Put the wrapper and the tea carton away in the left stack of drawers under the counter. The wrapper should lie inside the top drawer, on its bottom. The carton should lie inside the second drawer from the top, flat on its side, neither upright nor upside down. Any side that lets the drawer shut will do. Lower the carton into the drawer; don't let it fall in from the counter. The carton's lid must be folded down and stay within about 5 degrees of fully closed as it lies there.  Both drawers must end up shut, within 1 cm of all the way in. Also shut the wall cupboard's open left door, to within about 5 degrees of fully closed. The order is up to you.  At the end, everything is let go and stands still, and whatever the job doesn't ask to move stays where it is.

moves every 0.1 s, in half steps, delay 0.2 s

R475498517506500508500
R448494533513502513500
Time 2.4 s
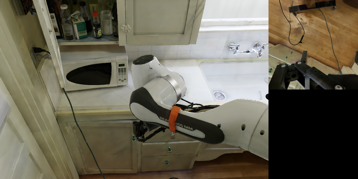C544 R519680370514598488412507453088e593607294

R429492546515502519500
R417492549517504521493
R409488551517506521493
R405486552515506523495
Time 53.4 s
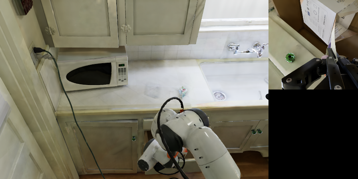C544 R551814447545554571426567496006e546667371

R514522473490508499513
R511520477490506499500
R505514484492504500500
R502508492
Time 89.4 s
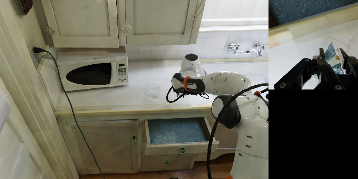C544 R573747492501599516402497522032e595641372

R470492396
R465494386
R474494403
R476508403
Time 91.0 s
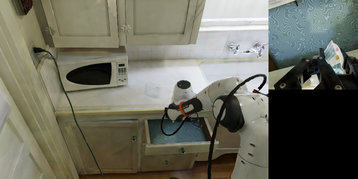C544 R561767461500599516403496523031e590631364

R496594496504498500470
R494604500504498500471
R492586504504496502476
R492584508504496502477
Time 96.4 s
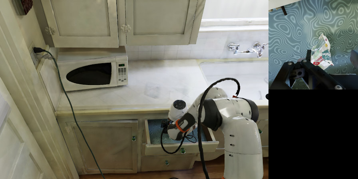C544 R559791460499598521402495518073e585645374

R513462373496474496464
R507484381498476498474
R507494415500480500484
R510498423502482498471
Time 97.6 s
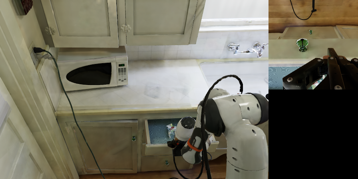C544 R562788421499598519400500495000e577630362

R496550564508498500500e473560546
R491536581510498499500
R487526591512496501500
R488520605514496501500
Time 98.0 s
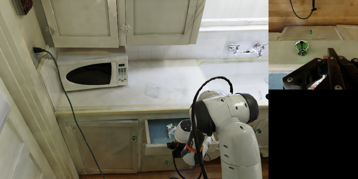C544 R562794426499598521400500496000e573636366

R489518617518496501500
R489518623518496501500
R488516633520496503500
R488516637520496503500
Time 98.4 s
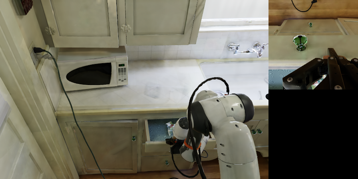C544 R561794436499596527400500495000e572640369

R488516641522498503500
R489516615518498503500
R489516617518498503500
R489516619518498503500
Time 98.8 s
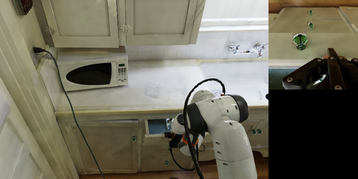C544 R560794449498594534400500495000e570645372

R489516625518498503500
R490516607516500503500
R490516603516500503500
R489516595514500503500
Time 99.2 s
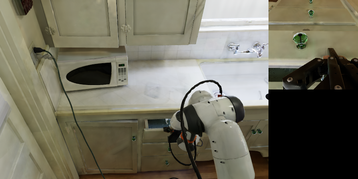C544 R560794461498592539400501494000e570649374

R491516589512498503500
R492516575510498503500
R492516569510498503500
R494514562508500504500
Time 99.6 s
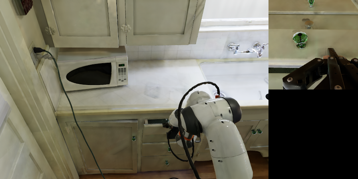C544 R559794469498590543400501494000e570653376

R493514558508500504500
R493514550508500504500
R493514550506500504500
R493514550506500504500
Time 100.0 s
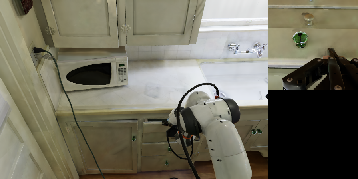C544 R559794472498589545400501494000e570655377

R495514552506500504500
R493514552506500504500
R495514548506500504500
R494514542
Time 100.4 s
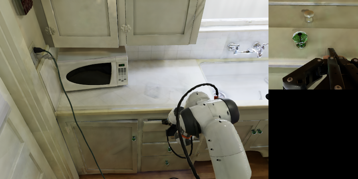C544 R559794475498589546400501494000e570656378

R494514536
R496514534
R496514532
R496514532
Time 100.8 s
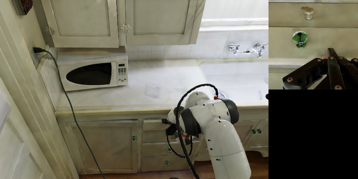C544 R559794476498588547400501494000e570658379

R496514528
R495512524
R497506516
R498502508
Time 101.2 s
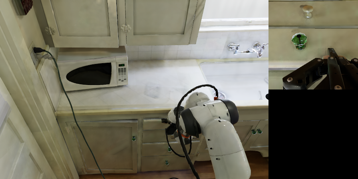C544 R558796479497588548400499496000e571660379

R498494508
R498490508
R498488508
R498488508
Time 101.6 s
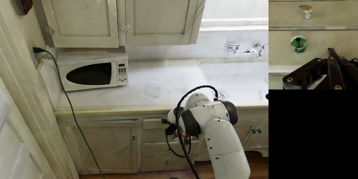C544 R558798479497588547400499495000e571661380

R498488508
R498488508
R498488508
R498488508
R498488508
R501478480496498500522
R501466452490498499522
R504454426486498499519
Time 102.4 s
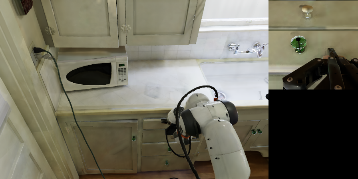C544 R558798479497588547400499495003e572660380

R506442403480498497531
R511436383476498493522
R513432375476498493540
R515430375475496491535
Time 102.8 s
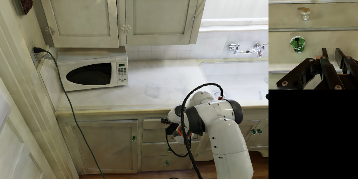C544 R558794475495590544400497495031e576655379

R515432375475496491540
R515434375477494491538
R514450395482494493529
R515468411486496493520
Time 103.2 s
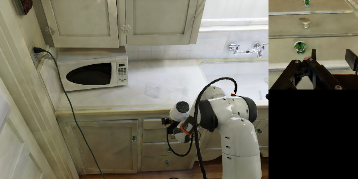C544 R558785466495593536400496496068e582645374

R514482427490496493511
R510492435490496493500
R507496442492496492500
R507494446492496492500
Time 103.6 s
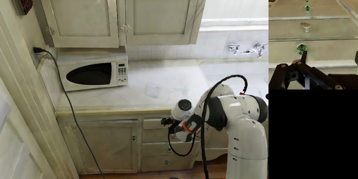C544 R559782462495594534400496495088e586639371

R507492452494498492500
R506492462496498494500
R504496472
R501500484
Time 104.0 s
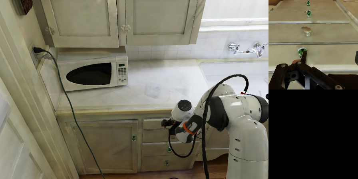C544 R559781457497595531400498494088e586637369

R502504494
R500506502
R500506506
R498504508
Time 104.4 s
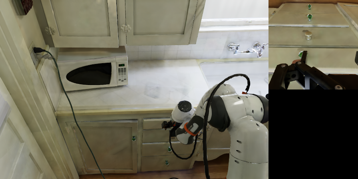C544 R560781454498595530400500493088e585635368

R498504508
R498504508
R498504508
R496504508
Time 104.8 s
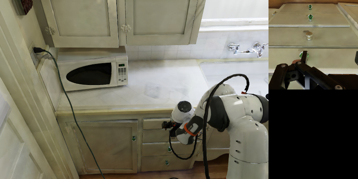C544 R560781454498595530400500494088e585635368

R496504506
R496504506
R498506504
R498506502
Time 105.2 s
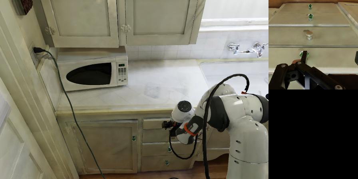C544 R560780455498595531400500494088e585635368

R498506502
R498504502
hold
hold
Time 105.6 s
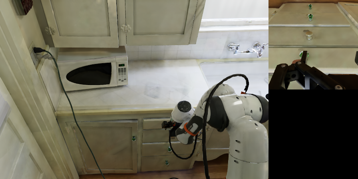C544 R560781455498595530400500494088e585636368

hold
hold
hold
hold
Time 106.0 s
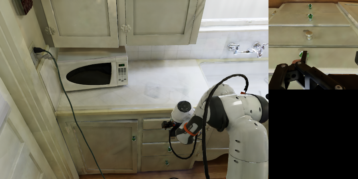C544 R560781455498595531400500494088e585636368

hold
hold
hold
hold
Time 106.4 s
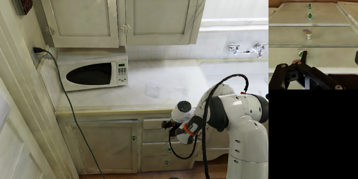C544 R560781455498595531400499494088e585636368

hold
hold
hold
hold
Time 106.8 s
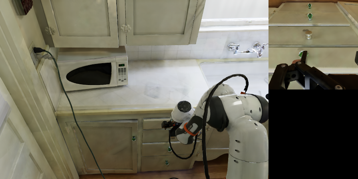C544 R560781455498595531400499494088e585636368

hold
hold
hold
hold
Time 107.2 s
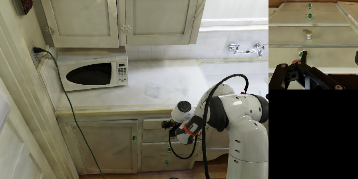C544 R560781455498595531400499494088e585636368

done
